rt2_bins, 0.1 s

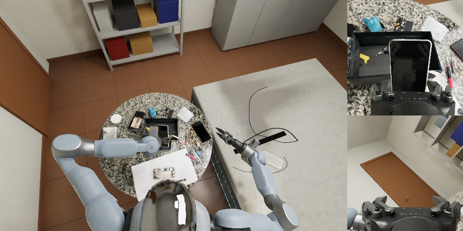R 512 -237 201, 45 86 26, 69 -14 -71, 94. L 482 87 105, 51 -14 -85, -7 -99 12, 75. Camera 10 -14 1235, 49 3 -87, 7 -100 0

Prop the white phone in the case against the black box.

0 128 128 128 128 128 128 21 128 130 126 132 128 130 109
